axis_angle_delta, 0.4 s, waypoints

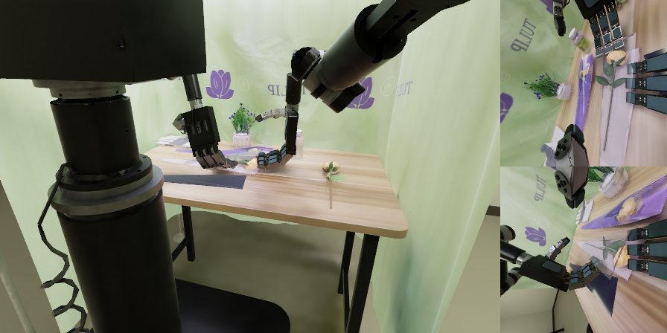R 598 -72 136, -10 99 -1, 44 5 90, 114, tips -112 -42 144, -160 -171 130, -135 -194 128, -109 -213 122. L 535 102 101, 96 0 -27, -16 -82 -55, 114, tips -111 41 144, -159 172 130, -134 194 129, -109 215 122. Camera -374 -331 408, 88 27 -38, 29 -96 0

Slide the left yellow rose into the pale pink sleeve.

right position: 0.2 0.4 0.0; rotation: 0.92 -0.33 -0.19 0.5; gripper: 11.4; thumb: 0.0 0.0 0.0; index: 0.1 0.1 0.0; middle: 0.0 0.0 0.0; ring: 0.0 0.1 0.0
left position: 0.0 0.0 0.0; rotation: 0.15 0.17 0.97 0.1; thumb: 0.0 0.0 0.0; index: -0.1 0.1 0.0; middle: 0.0 0.0 0.0; ring: 0.0 0.0 0.0
